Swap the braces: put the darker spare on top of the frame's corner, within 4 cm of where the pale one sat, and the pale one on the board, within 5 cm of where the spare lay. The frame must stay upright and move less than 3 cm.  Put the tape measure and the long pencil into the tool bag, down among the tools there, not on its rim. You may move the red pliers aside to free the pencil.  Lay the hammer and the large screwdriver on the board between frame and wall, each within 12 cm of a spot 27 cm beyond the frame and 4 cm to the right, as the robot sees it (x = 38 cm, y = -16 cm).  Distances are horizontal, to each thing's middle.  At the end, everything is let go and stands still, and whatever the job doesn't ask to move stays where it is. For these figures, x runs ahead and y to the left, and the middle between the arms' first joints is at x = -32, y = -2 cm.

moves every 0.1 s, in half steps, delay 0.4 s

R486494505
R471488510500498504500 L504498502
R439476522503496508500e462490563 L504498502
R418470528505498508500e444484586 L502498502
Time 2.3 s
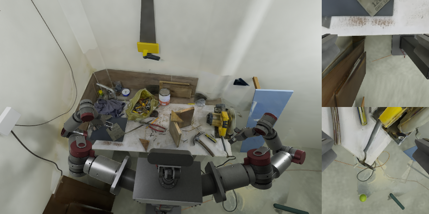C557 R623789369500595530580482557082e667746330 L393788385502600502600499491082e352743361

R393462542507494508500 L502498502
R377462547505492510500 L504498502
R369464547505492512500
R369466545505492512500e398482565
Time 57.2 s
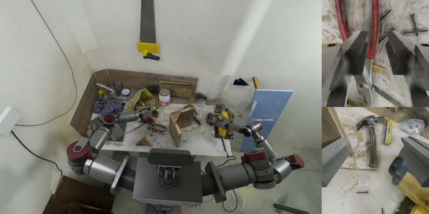C557 R593806418461565565586500552059e668757311 L476848417515599508460513409022e413738377

L508514501500502500500
L510518501
L512522499500502500500
L510524499
L508524497
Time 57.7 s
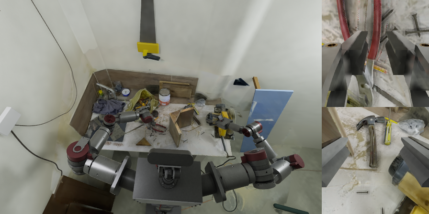C557 R593806418461565565586500552059e668757311 L477849418515599508460514409022e415739376

L508522497
L506518498
L506516498
L504512498
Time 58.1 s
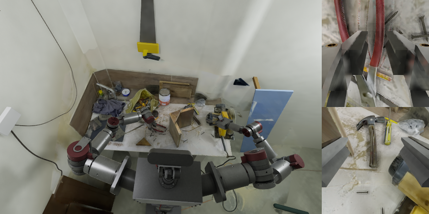C557 R593806418461565565586500552059e668757311 L479853418515599508459514410022e420741373

L504508496
L502504498500502500478
L500502500500502500478
L500502500500500500487
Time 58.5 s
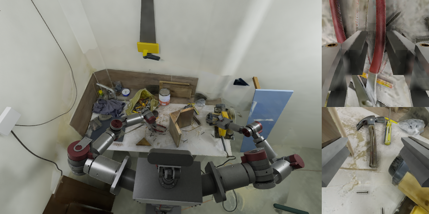C557 R593806418461565565586500552059e668757311 L479857418515599508459514410022e425743370

L500500498500500500487
L500500498500500500487
L498498500
L500492500
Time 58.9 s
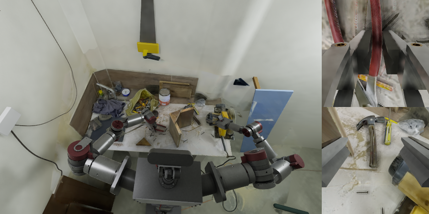C557 R593806418461565565586500552059e668757311 L480858418515599508458514410013e426744369

L500482498
L500474496
L496470496
L496468496
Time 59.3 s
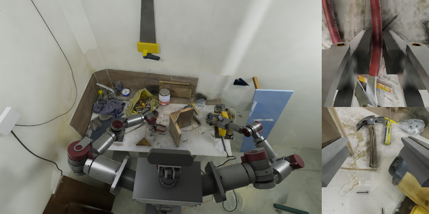C557 R593806418461565565586500552059e668757311 L480857417515599508458514410013e425744370

L498476496
L498482498
L500490500
L498496502
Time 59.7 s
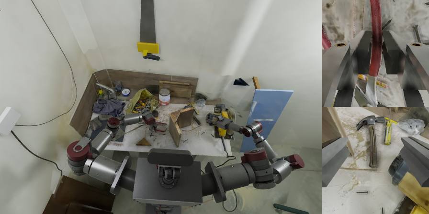C557 R593806418461565565586500552059e668757311 L480853415515599507458513410013e420741373

hold
hold
hold
hold
